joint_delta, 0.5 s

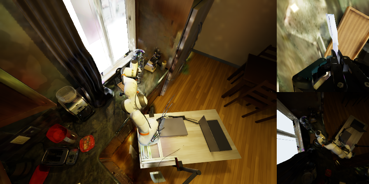R joints -39 28 -53 -92 29 113 22, 677 104 212, 9 6 -99, 51 85 10, 9. Camera -197 116 1267, 54 -5 -84, -9 -100 0

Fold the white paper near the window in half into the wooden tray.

R507560505534586552739491
